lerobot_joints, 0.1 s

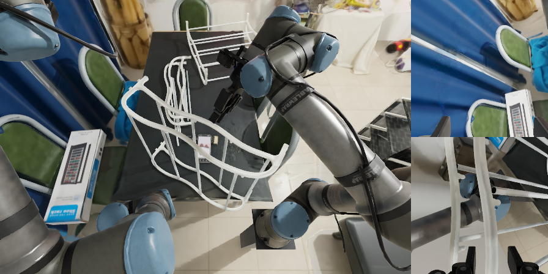R joints -54 -75 -92 -112 138 -19, 240 -47 483, -50 56 -67, 56 -38 -74, 38. L joints -69 -66 -68 -89 109 39, 349 386 742, 54 53 -65, 1 -78 -62, 88. Camera -117 -17 972, 52 0 -86, 0 -100 0
{"right_j1.pos": -53.6, "right_j2.pos": -74.7, "right_j3.pos": -92.1, "right_j4.pos": -111.5, "right_j5.pos": 138.3, "right_j6.pos": -19.3, "right_grip.pos": 44, "left_j1.pos": -69.2, "left_j2.pos": -66.1, "left_j3.pos": -68.5, "left_j4.pos": -89.1, "left_j5.pos": 109.3, "left_j6.pos": 39.2, "left_grip.pos": 100}

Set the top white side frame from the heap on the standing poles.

{"right_j1.pos": -56.7, "right_j2.pos": -78.3, "right_j3.pos": -81.0, "right_j4.pos": -122.5, "right_j5.pos": 137.7, "right_j6.pos": -23.8, "right_grip.pos": 44, "left_j1.pos": -69.2, "left_j2.pos": -66.1, "left_j3.pos": -68.5, "left_j4.pos": -89.1, "left_j5.pos": 109.3, "left_j6.pos": 39.2, "left_grip.pos": 100}
